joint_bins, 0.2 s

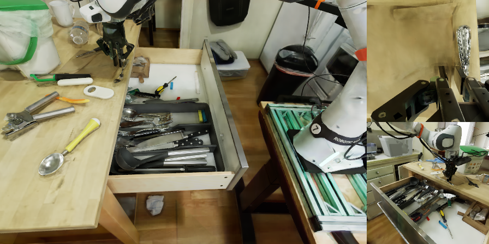R joints -23 49 3 -66 -2 121 -105, 736 -281 17, 10 -1 -100, -99 12 -10, 18. Camera 498 364 425, -4 -65 -76, -100 -1 6

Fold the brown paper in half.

128 128 128 128 128 128 130 1
